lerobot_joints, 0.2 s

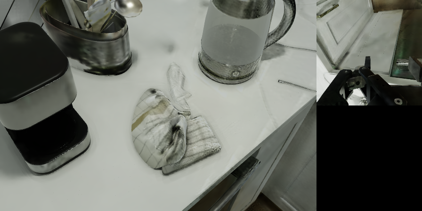R joints 8 -18 37 -142 -19 148 20, 345 -404 116, 0 -47 -88, 77 56 -31, 59. Camera 686 -126 661, 8 -60 -79, -99 -14 0
{"j1.pos": 8.1, "j2.pos": -18.2, "j3.pos": 37.2, "j4.pos": -142.0, "j5.pos": -18.6, "j6.pos": 147.6, "j7.pos": 19.8, "grip.pos": 70}

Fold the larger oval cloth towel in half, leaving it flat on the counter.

{"j1.pos": 4.5, "j2.pos": -0.7, "j3.pos": 45.9, "j4.pos": -127.7, "j5.pos": -37.0, "j6.pos": 147.0, "j7.pos": 24.0, "grip.pos": 60}
